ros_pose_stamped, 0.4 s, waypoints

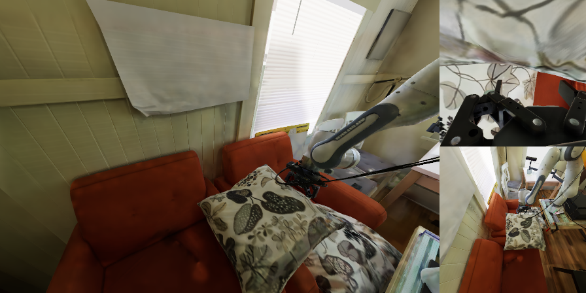R 464 73 -21, -6 26 -96, 100 5 -5, 87. Camera 256 663 548, 73 -45 -52, -50 -86 3
pose: {position: {x: 0.4641, y: 0.0727, z: -0.0215}, orientation: {x: -0.686, y: -0.715, z: -0.072, w: 0.113}}
gripper: {position: 0.0874}

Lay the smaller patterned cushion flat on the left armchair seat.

pose: {position: {x: 0.4521, y: 0.0847, z: -0.0132}, orientation: {x: -0.690, y: -0.712, z: -0.069, w: 0.109}}
gripper: {position: 0.0877}
